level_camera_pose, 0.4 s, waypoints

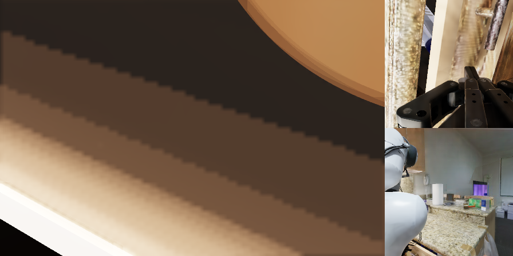R 6 823 619, -67 62 41, 61 77 -18, 0. Camera 741, 0 63 78, 100 0 0
R502706405433562541561577482000

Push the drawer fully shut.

R493713410427552544553584489000
